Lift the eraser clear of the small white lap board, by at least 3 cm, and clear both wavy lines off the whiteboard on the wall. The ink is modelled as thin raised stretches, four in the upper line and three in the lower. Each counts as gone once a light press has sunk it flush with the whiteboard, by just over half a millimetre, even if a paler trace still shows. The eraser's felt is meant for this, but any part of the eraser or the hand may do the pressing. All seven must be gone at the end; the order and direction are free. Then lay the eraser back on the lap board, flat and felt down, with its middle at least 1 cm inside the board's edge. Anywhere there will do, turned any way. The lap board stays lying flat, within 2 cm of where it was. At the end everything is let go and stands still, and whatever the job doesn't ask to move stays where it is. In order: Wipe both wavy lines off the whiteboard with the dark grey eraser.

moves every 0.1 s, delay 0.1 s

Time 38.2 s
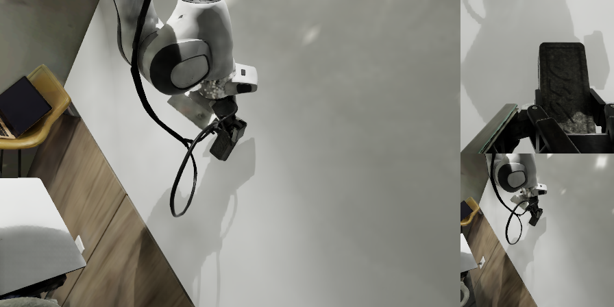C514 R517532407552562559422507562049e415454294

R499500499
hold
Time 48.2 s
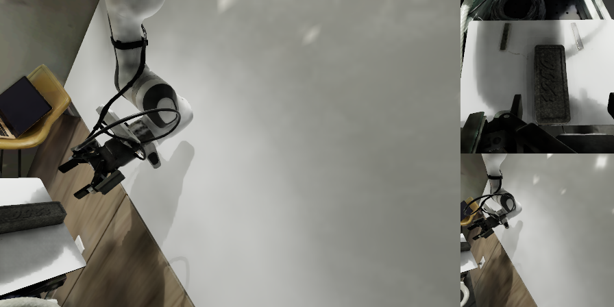C514 R449598367464576447417499556089e417468332

R502497494
R502497495
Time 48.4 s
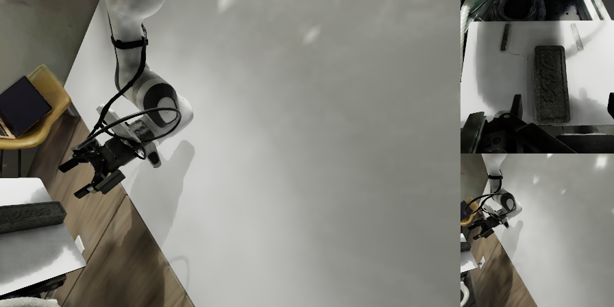C514 R449598367464576446417499555089e417468332

R502498496
R502498498
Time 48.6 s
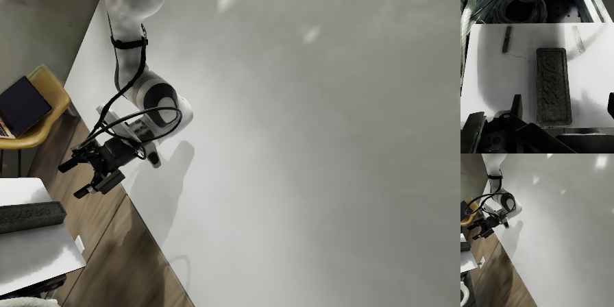C514 R449598366464576445417500555089e417468332

R502499499
hold
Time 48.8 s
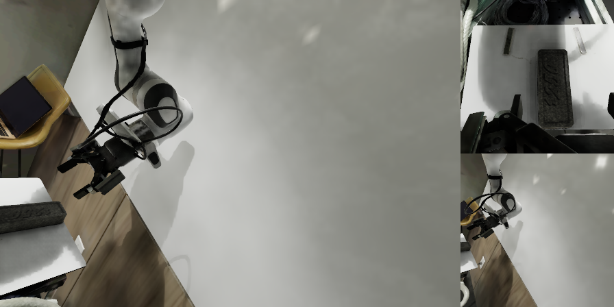C514 R449598366464575445416500555089e417468332

hold
hold
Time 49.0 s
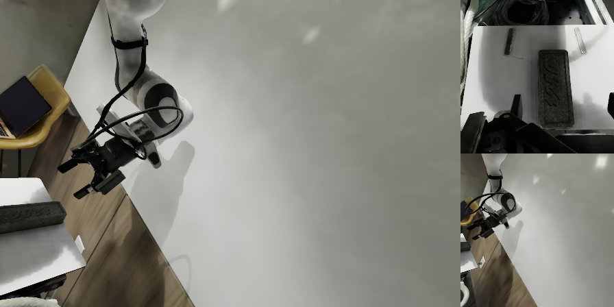C514 R449597366464575445417500555089e417468332

hold
hold
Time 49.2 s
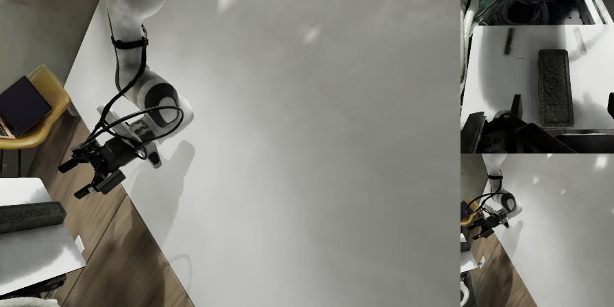C514 R449597366464575445417500555089e417468332

hold
hold
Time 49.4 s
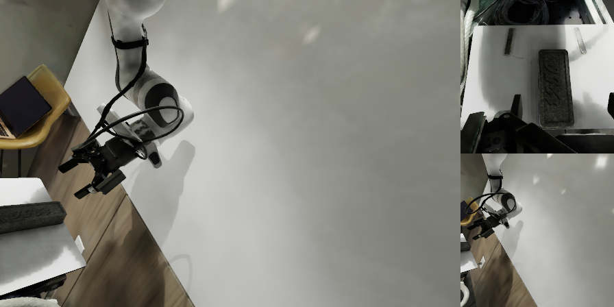C514 R450597366464575445417500555089e417468332

hold
hold
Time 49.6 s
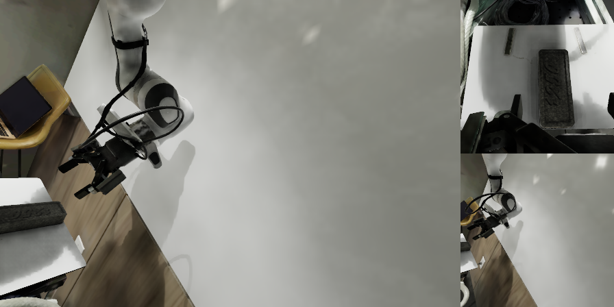C514 R450597366464575445417500555089e417468332

hold
hold
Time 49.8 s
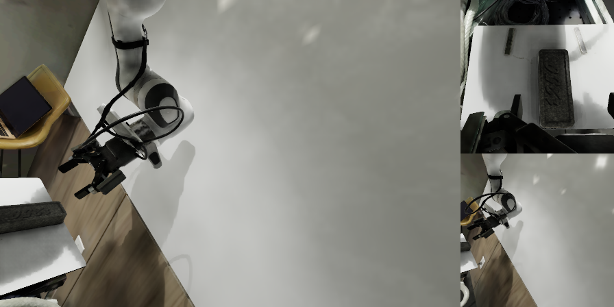C514 R450597366464575445417500555089e417468332

hold
hold
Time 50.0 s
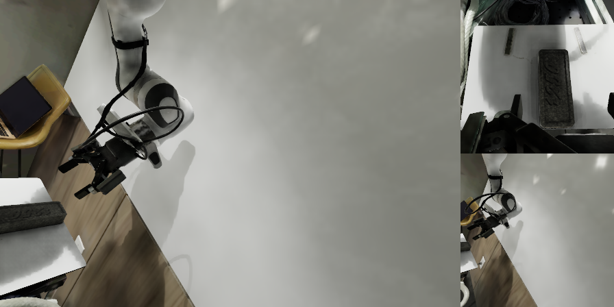C514 R450597366464575445417500555089e417468332

done
